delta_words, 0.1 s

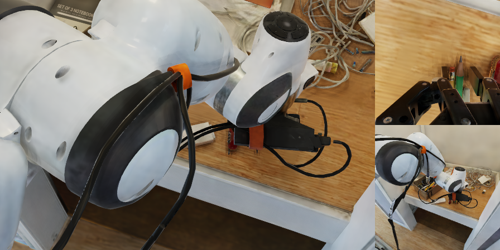R 144 917 503, 0 100 -1, -100 0 8, 33. Camera 930, 0 86 51, 100 0 0

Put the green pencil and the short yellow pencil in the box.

R close 4
